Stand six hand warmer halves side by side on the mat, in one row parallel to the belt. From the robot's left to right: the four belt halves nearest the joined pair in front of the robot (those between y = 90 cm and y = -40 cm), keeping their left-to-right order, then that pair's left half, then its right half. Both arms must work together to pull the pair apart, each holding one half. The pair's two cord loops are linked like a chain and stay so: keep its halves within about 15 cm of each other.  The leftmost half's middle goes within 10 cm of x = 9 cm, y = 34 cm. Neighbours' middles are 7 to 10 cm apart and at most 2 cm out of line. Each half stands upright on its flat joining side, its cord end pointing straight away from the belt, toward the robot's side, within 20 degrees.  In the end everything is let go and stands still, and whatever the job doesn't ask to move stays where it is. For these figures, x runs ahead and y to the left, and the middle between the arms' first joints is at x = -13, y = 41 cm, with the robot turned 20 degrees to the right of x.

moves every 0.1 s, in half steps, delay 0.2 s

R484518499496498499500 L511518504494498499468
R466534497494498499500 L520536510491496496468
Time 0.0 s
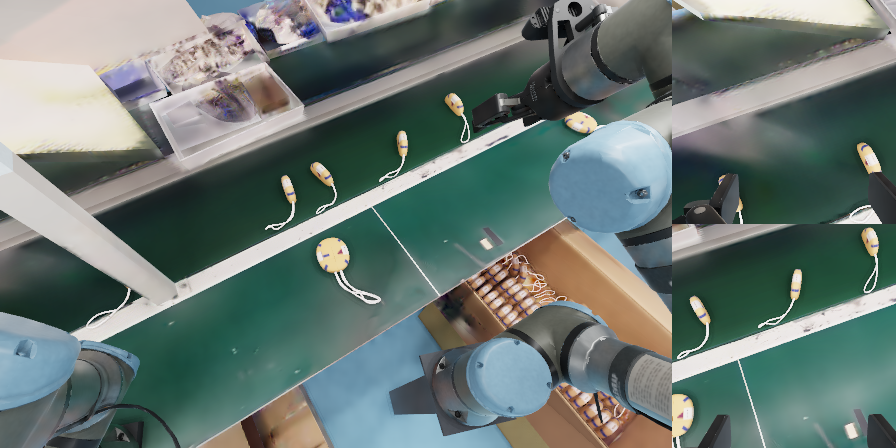C560 R571601357490588546598502518087 L310600310491588547598500518087

R440562495489496496500 L539564519483492492468
R428574493487496495500 L546578524479488491484
R412590491483494494500 L559598529473486490500
R404598490481494494500 L563606532471484490500
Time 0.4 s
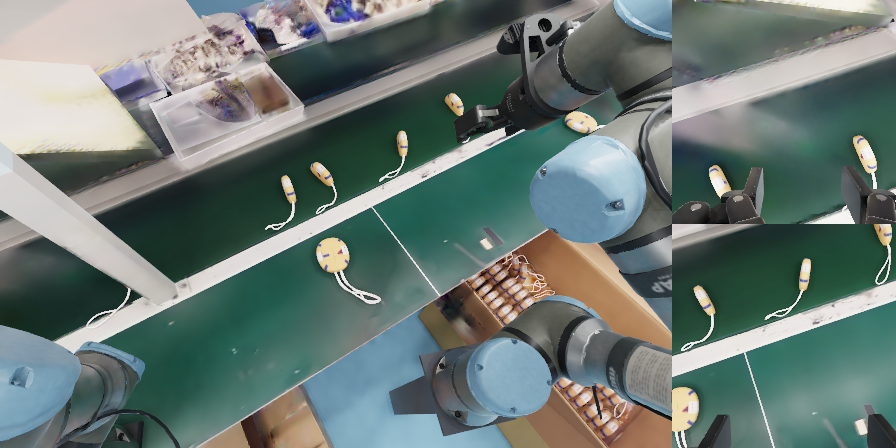C560 R562610356491591541598501520087 L316609313492592539597499522055

R397604492479494493500 L569614533470484487500
R398604490479494493500 L568612535470484487500
R398604490480494496500 L569614533468486487500
R396604490481494494500 L569614533468484489500
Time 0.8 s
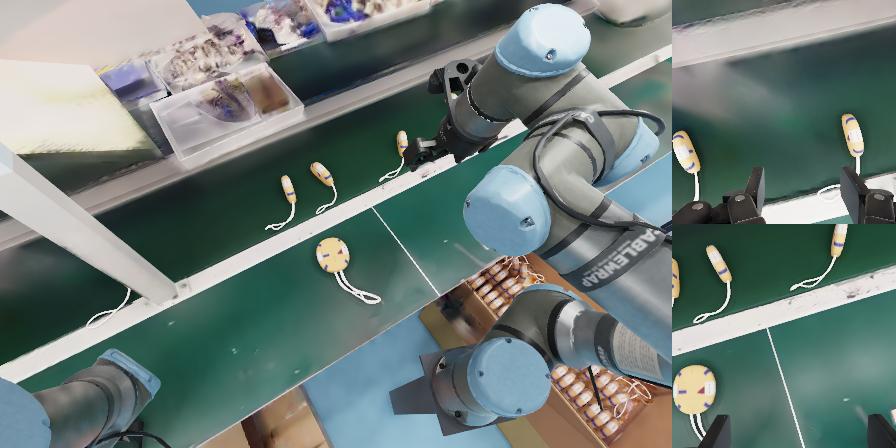C560 R544629354493596528597500523087 L328629319496598520594497533055

R398604490481494494500 L569614533468484489500
R396604490479494493500 L568612535470484489500
R398604490480494496500 L567614533472486488500
R396604490481494494500 L567616531471486490500
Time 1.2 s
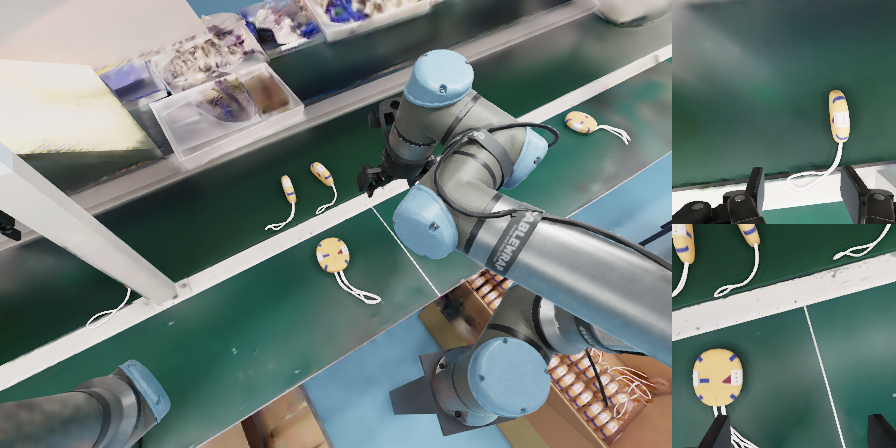C560 R523650352496599514596500528087 L342652326504600498590498543055

R402606489483494494500 L560620527477488491500
R406610488483494494500 L554622524481490494500
R427604488486496497500 L539610517489494496500
R441598487490498498500 L534598511493496496500
